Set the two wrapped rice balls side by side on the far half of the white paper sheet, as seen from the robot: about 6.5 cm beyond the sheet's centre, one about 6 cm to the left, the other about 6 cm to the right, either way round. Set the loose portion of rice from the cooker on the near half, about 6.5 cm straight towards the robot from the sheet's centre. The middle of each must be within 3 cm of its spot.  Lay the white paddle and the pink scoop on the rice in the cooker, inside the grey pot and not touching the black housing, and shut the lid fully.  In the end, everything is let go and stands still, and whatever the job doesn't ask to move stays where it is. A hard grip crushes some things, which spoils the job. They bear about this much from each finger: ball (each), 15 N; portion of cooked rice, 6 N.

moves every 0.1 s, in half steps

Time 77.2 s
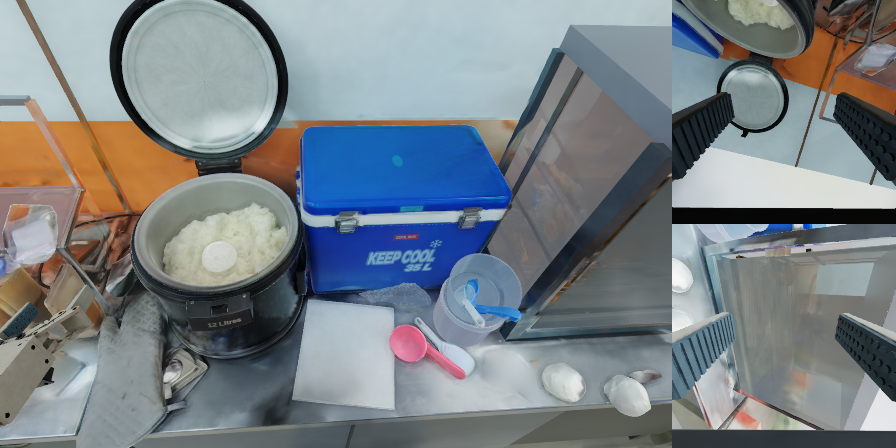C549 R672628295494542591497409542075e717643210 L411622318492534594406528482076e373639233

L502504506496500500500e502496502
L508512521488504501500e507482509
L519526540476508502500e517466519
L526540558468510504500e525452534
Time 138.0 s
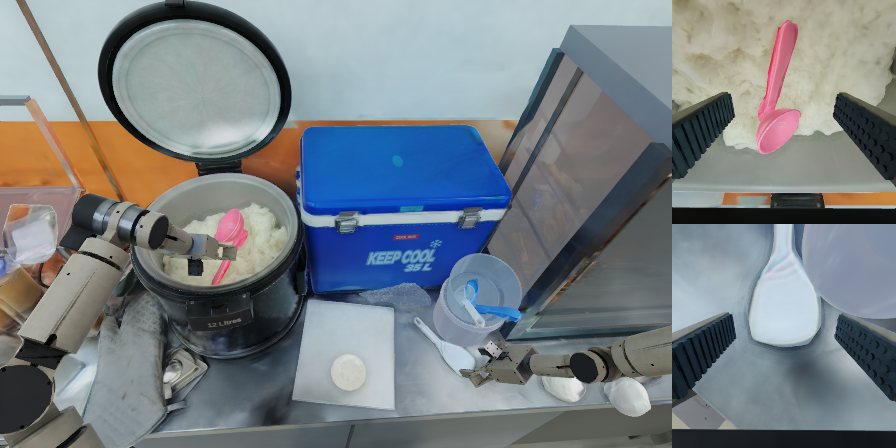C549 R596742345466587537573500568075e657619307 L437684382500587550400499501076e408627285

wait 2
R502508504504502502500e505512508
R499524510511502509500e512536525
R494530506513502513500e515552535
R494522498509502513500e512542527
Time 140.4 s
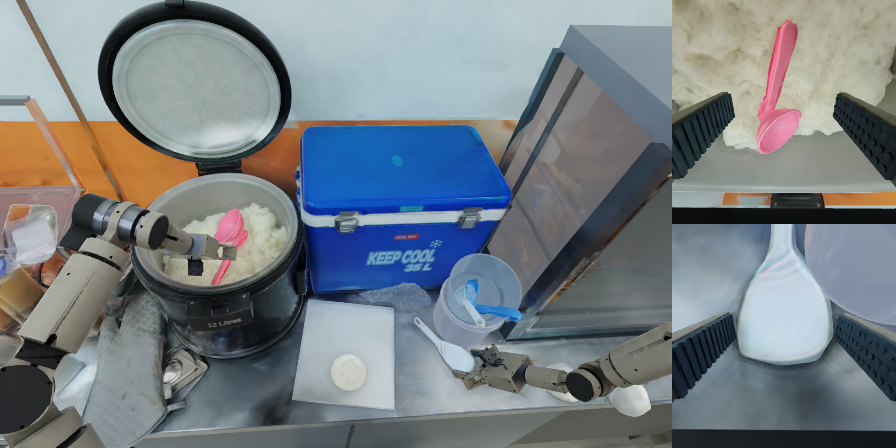C549 R594749347459580545574500567075e657629314 L437684382500587550400499501076e408627285

R498504502
hold
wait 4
R502502500
R502504500500502500500
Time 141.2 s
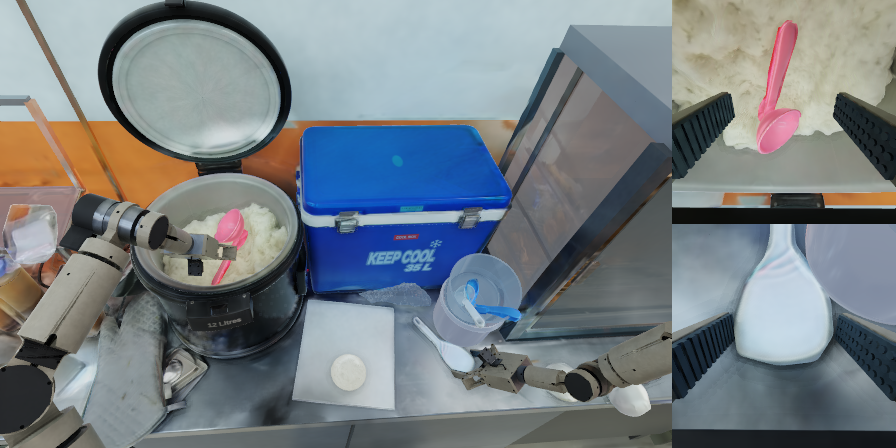C549 R594750348460580545574500567075e656629314 L437684382500587550400499501076e408627285

hold
hold
R500500500500500500460
R500500500500500500460
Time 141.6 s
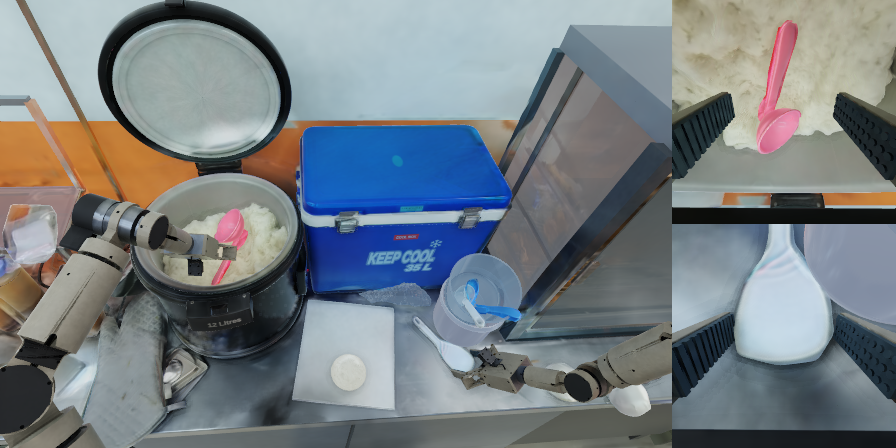C549 R594750348460580545575500566074e656629314 L437684382500587550400499501076e408627285

R500502500500500498460
R500502500500500498460
R500500500500500500460
hold
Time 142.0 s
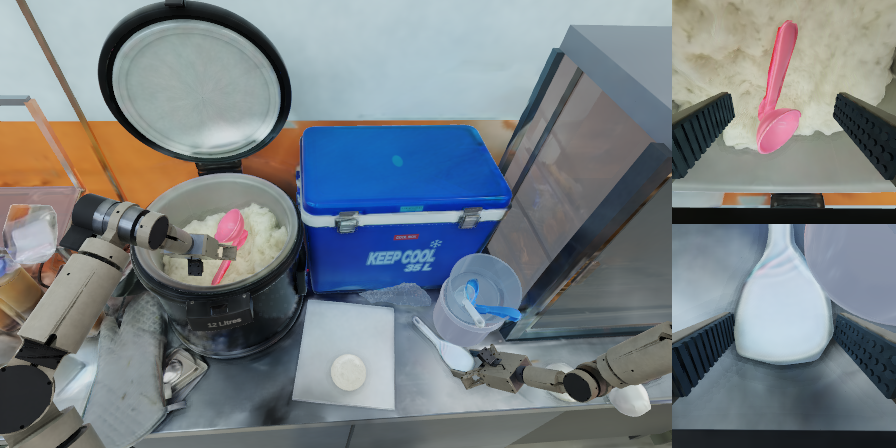C549 R593750348460580545575500566073e655629314 L437684382500587550400499501076e408627285

hold
R498498494
R497496486
R495488484
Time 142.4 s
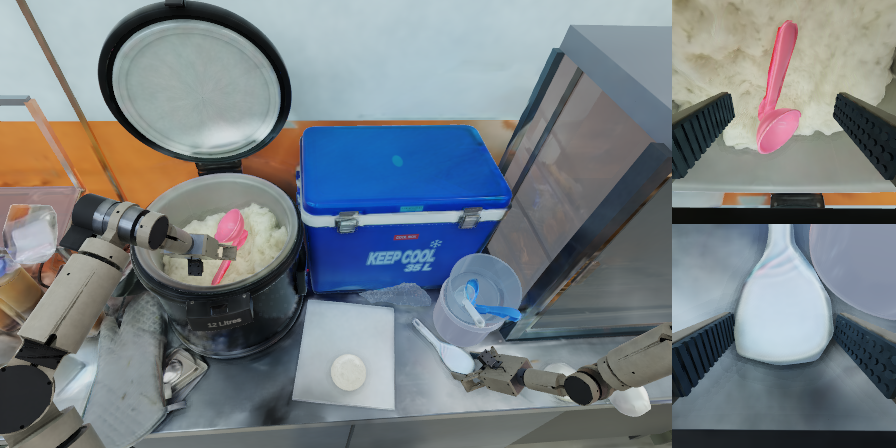C549 R593750346460580545575500566073e654628314 L437684382500587550400499501076e408627285

R495480486
R495476486
R495476486
R495478486
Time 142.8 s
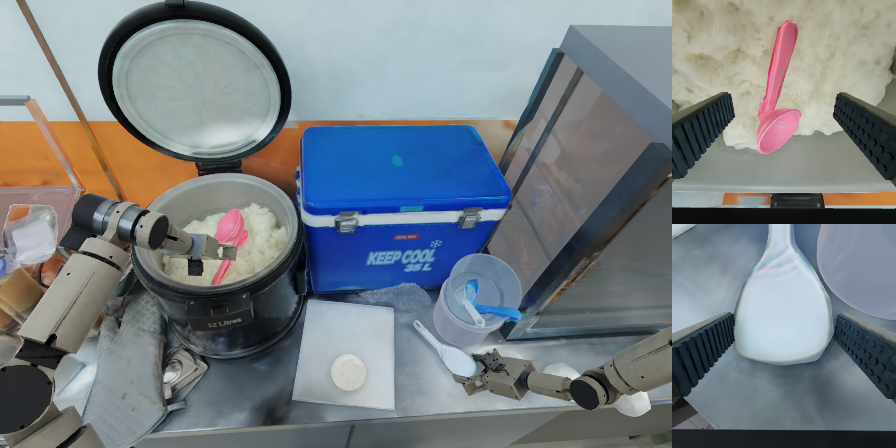C549 R592745342460580545575500566073e653624311 L437684382500587550400499501076e408627285

R495478484
R497484490
R498492498e489486489
Re490492493
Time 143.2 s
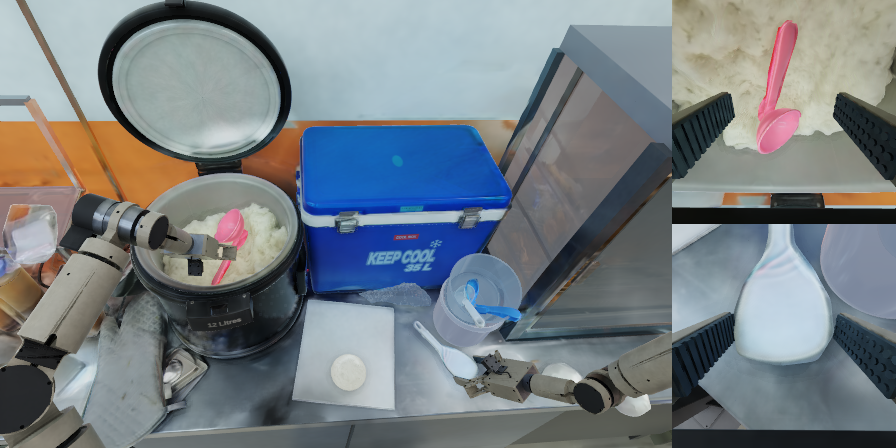C549 R592742340460580545575500566073e651620308 L437684382500587550400499501076e408627285

hold
hold
hold
R466468499510480497490e485478483
R401404486537438485490e449434438
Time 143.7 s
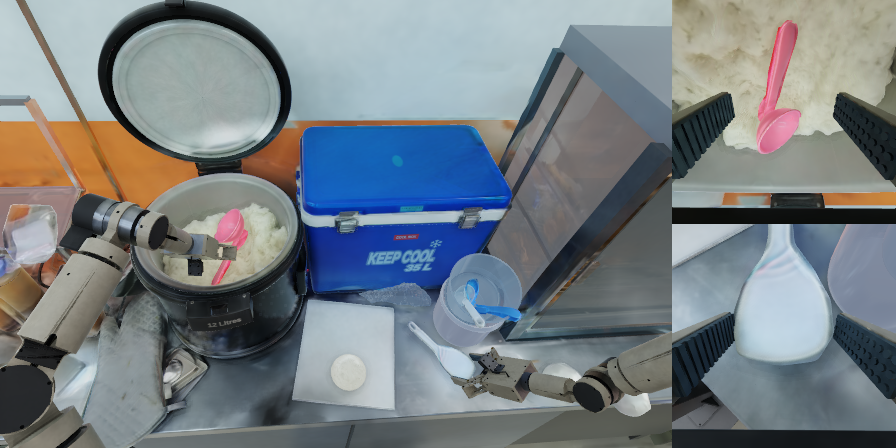C549 R585737340456578545565492576073e649617305 L437684382500587550400499501076e408627285

R370370466556412472490e423410400
R403404462548430474490e439432411
R461460485521470488490e473472460
R492492497504496498490
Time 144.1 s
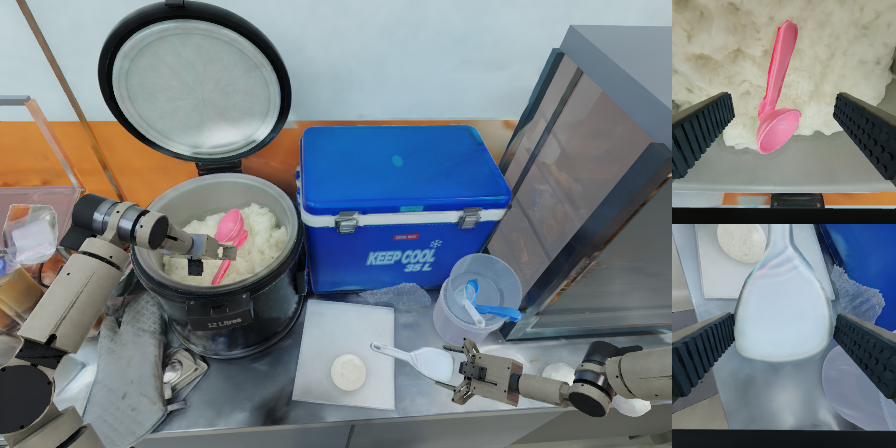C549 R570721335449573546529464589073e639605291 L437684382500587550400499501076e408627285

hold
hold
hold
hold
R490476525510494501490e504496494
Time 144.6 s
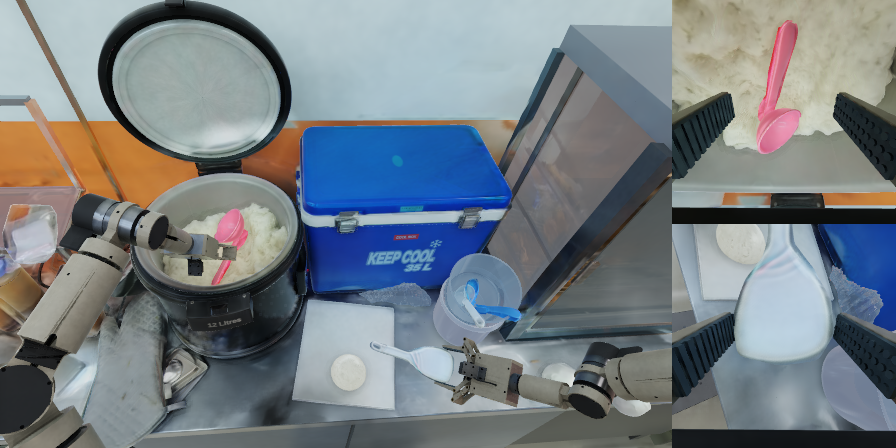C549 R569720336449572547528462588073e638604290 L437684382500587550400499501076e408627285

R465412588540482499490e504484478
R441332642571472495490e499474458
R432282647583470492490e498470448
R441280616579476492490e498474452
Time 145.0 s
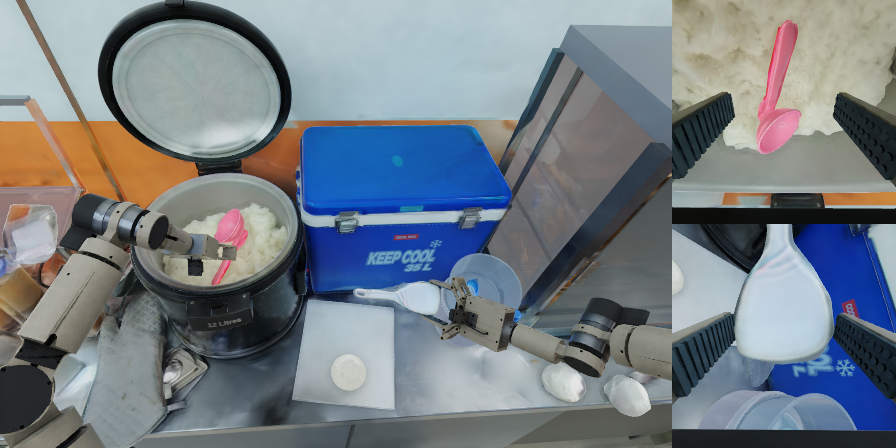C549 R558683363440544566511422562073e638600283 L437684382500587550400499501076e408627285

R463346565553486494490e499484466
R486438521520494498490e499494486
R498488502
hold
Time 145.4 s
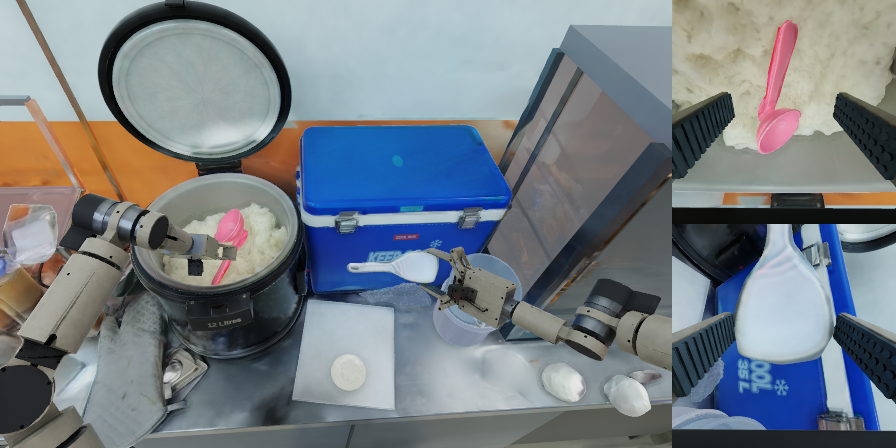C549 R554670368437535570507413549073e638598279 L437684382500587550400499501076e409627285

hold
hold
L552450498512516501500e507482488
L648358483530544504500e524448470
L663346468532548506500e531442466
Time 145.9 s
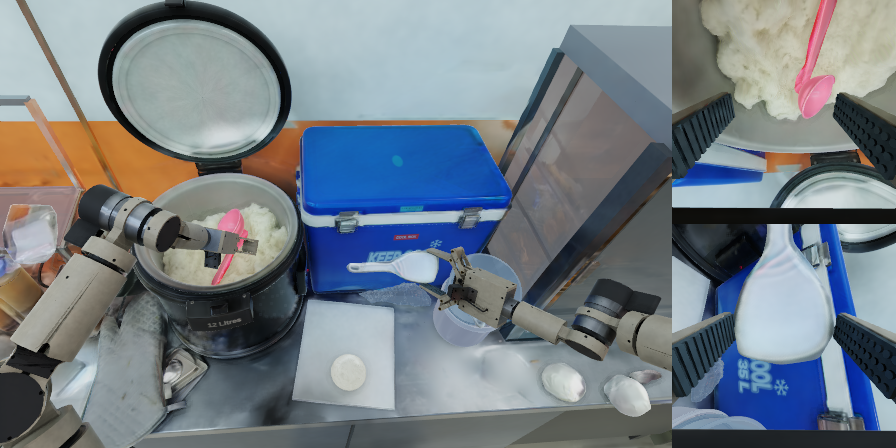C549 R554670368437535570507413549073e638598279 L455666379509579560402496520076e411622282

L580426480516522503500e514472481
L516484495
hold
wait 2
L527494494507512513500e512490497
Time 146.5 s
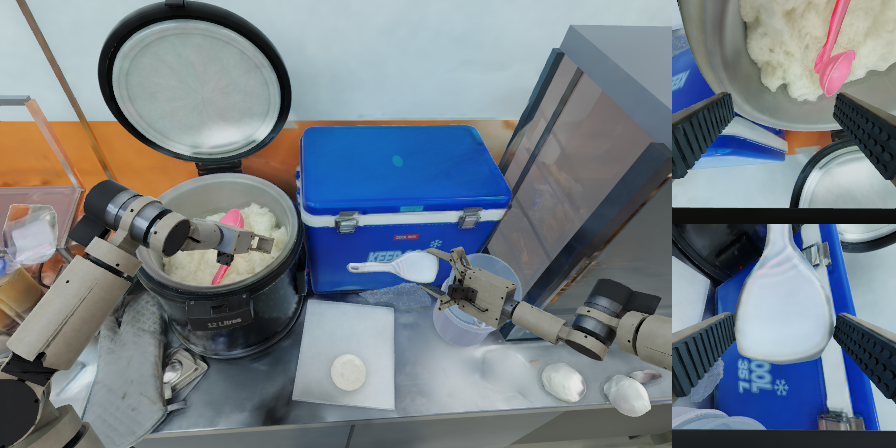C549 R554670368437535570507413549073e638598279 L463660377512576563404492527076e415617280

L594480477523540546500e553466492
L668472453540572585500e602444484
L712482426550592610500e633436470
L714504408549596614500e640446459
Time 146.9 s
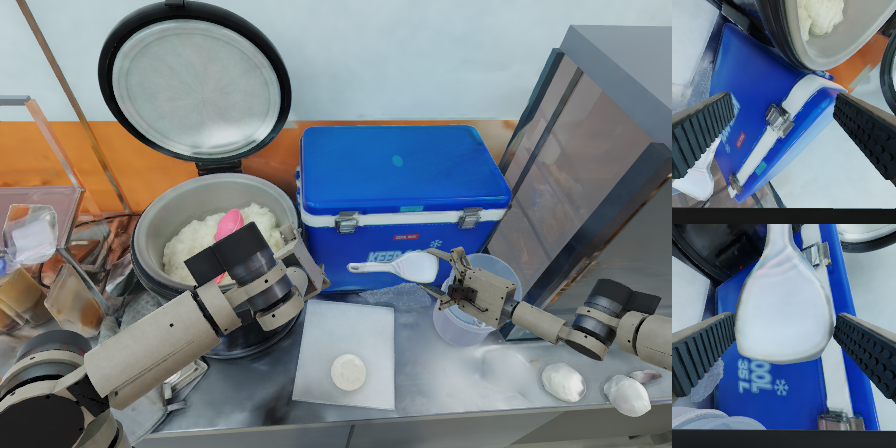C549 R554670368437535570507413549073e638598279 L499657365507559580457429556076e434608275

L674526409542582600500e622464457
L605528436527552564500e579482470
L540514473510520525500e531494488
L506504494
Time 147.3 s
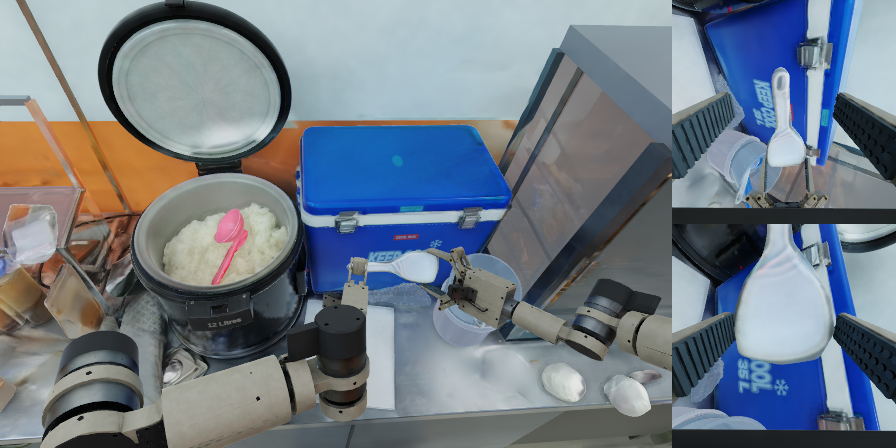C549 R554670368437535570507413549073e638598279 L518661355512549586506413549076e449604270

hold
hold
hold
L502512524500498498500e507510515
L507540567500498496500e517528541
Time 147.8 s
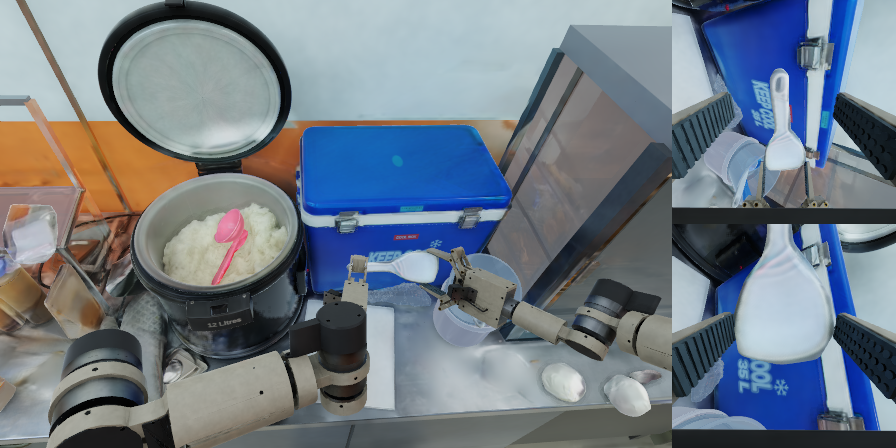C549 R554670368437535570507413549073e638598279 L519663359513549587505413548076e450605272

L506552573e517534545
L501530534e508518523
L500508506
hold
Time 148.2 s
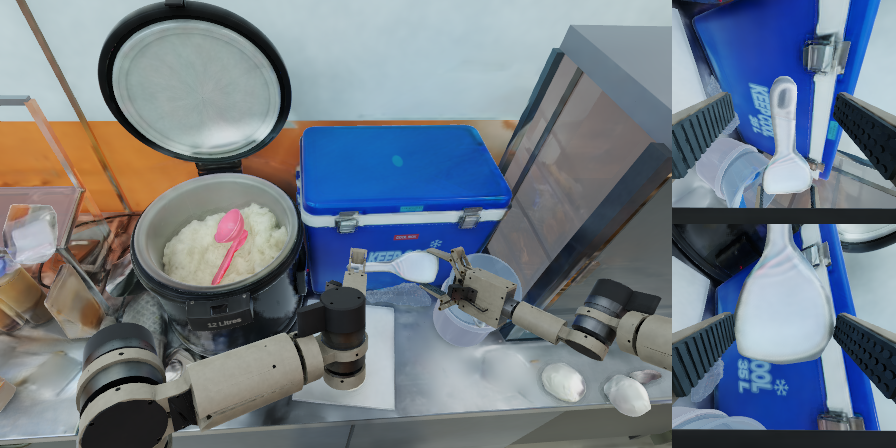C549 R554670368437535570507413549073e638598279 L519668366513549586504413549076e452609277

hold
hold
L500500500500500498460
L500500500500500498460
L500500500500500500460
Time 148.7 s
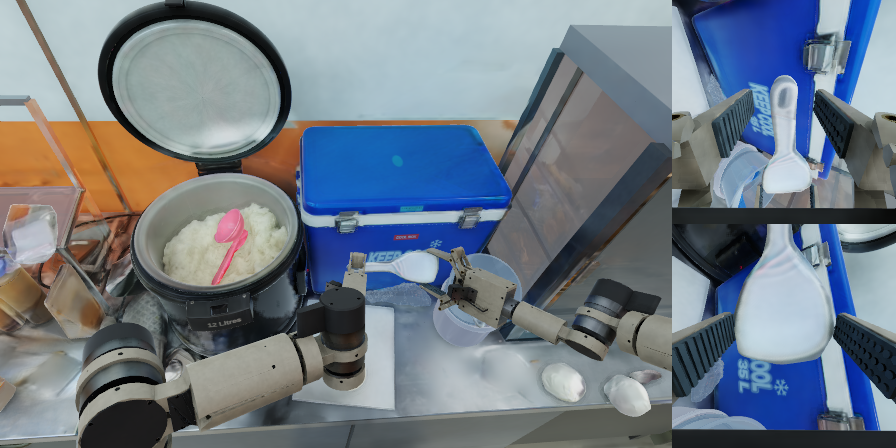C549 R554670368437535570507413549073e638598279 L519668366513549586503413549042e451609277

L500500500500500500460
L500500500500500500466
L500500500500500500479
L500500500500500500481
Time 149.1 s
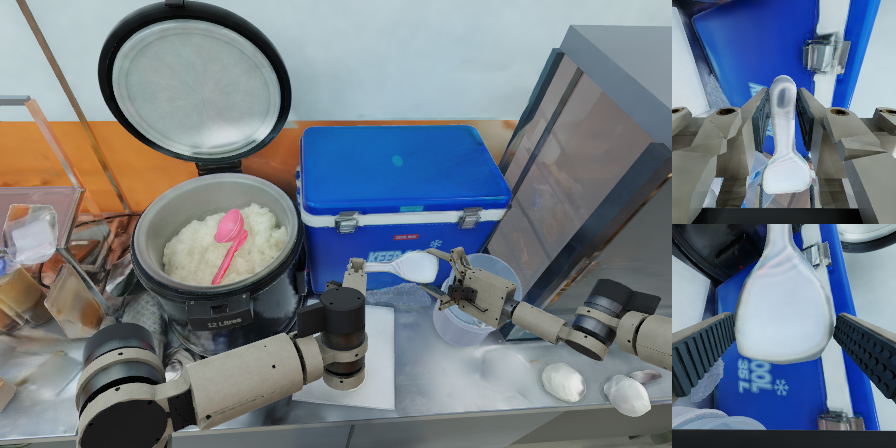C549 R554670368437535570507413549073e638598279 L519668366513549586504413549021e451609277

L500500500500500500481
L500500500500500500481
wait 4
R500500500500500500506
hold
hold
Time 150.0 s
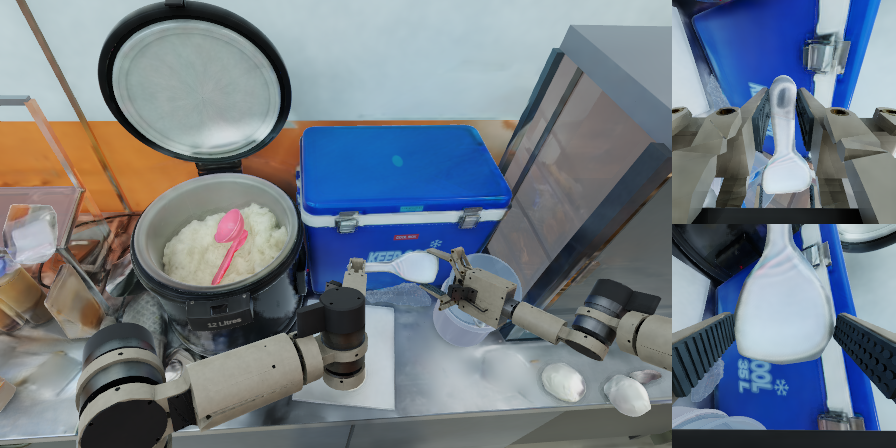C549 R554670368437535570507413549074e638598279 L519668366513549586504413549021e451609277

hold
hold
hold
hold
R500500500500500500514
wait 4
R506500500
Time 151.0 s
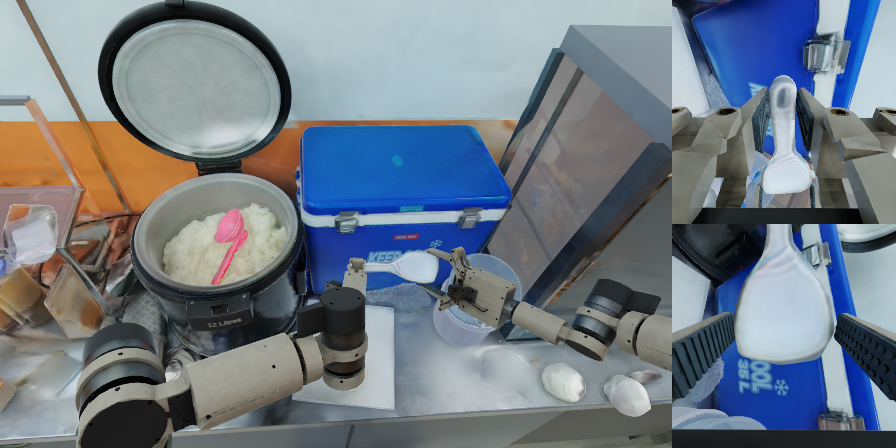C549 R555670368437535570507413549074e638598279 L519668366513549586504413549021e451609277

R512500499
R516500497
R518498497
R512498499
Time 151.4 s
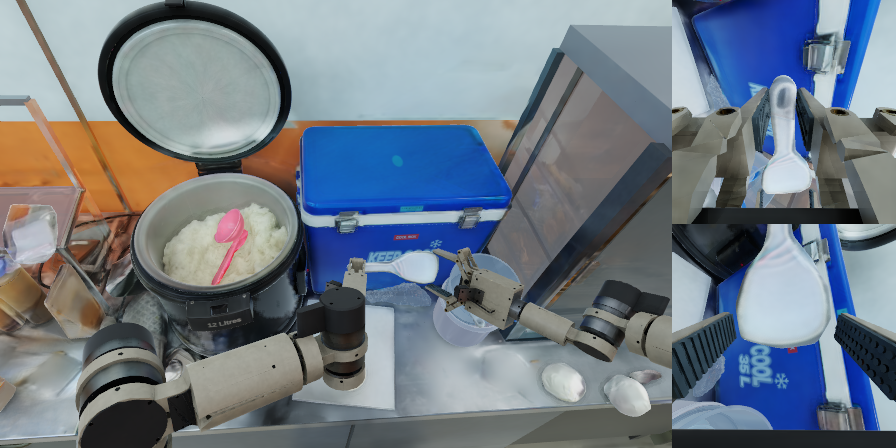C549 R558670368437535570507413549074e641597279 L519668366513549586504413549021e451609277

R512500499
R514500497
R512498497
R510498499
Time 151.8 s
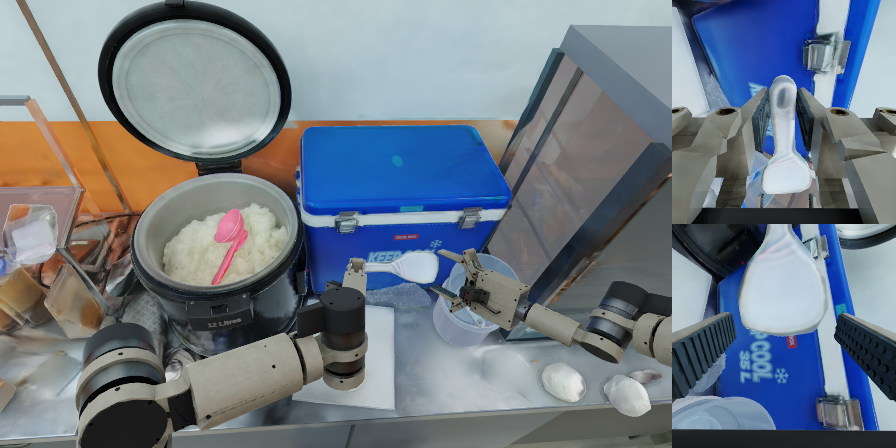C549 R560670367437535570507413549074e643597278 L519668366513549586504413549021e451609277

R510498499
R510498499
R508500499
R508500499
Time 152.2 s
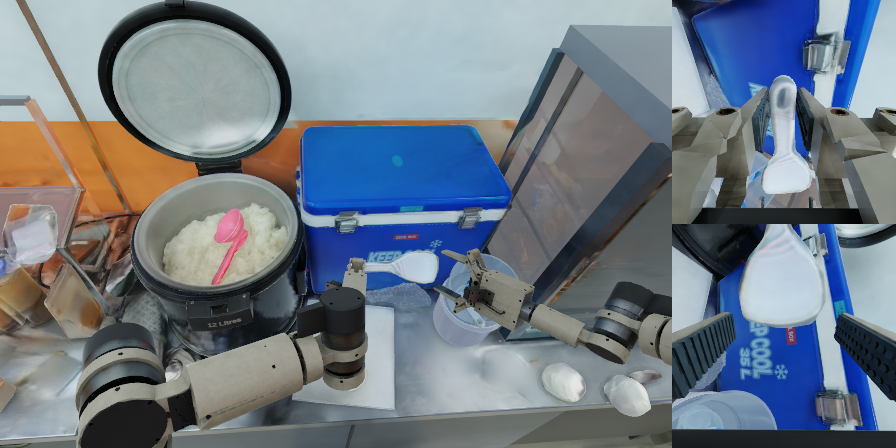C549 R562669367437535570507413549074e645597278 L519668366513549586504413549021e451609277

R508500499
R506498498
R506498498
R506500498
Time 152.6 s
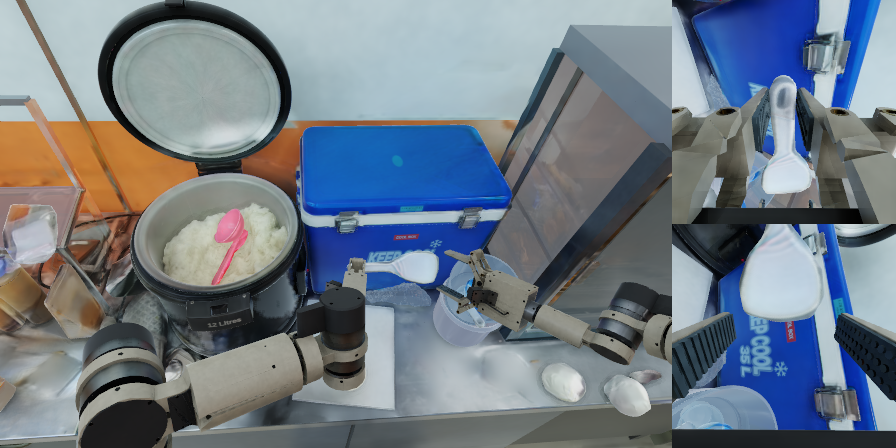C549 R563669366437535570507413549074e646596278 L519668366513549586504413549021e451609277

R504500500
R504500500
R504500498
R504500498
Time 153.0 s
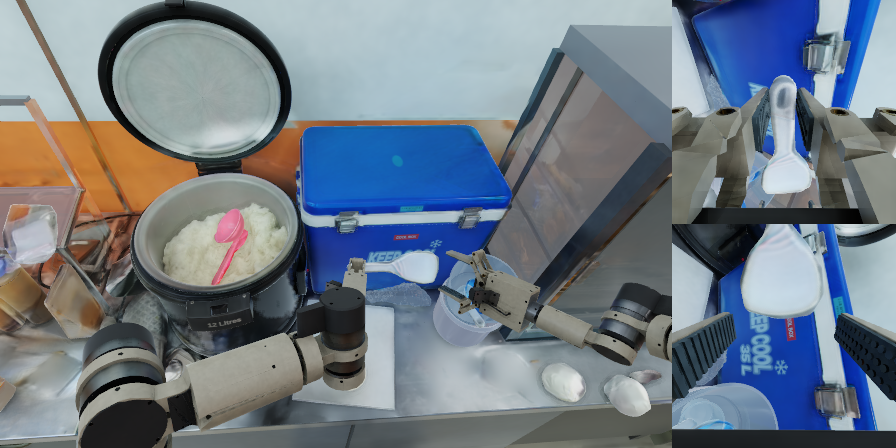C549 R564669366437535570507413549074e647596278 L519668366513549586504413549021e451609277

R506500498
R506500498
R504498500
R504498500
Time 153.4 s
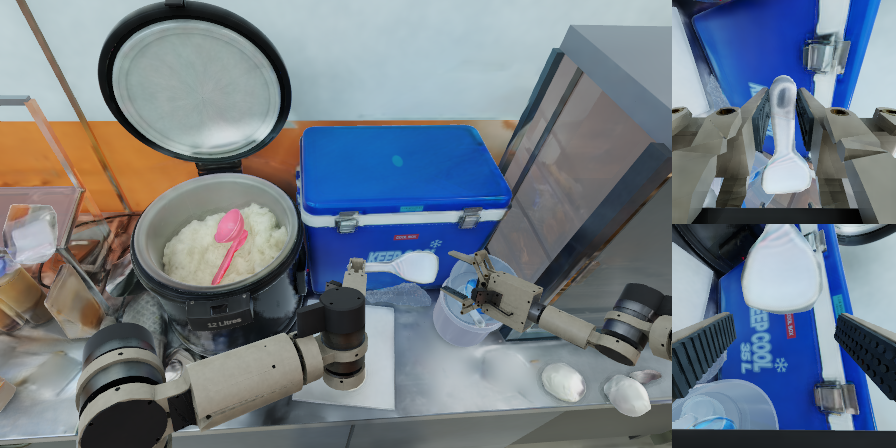C549 R565669366437535570507413549074e648596277 L519668366513549586504413549021e451609277

R504500498
hold
hold
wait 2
L490490505497494492490e488502505
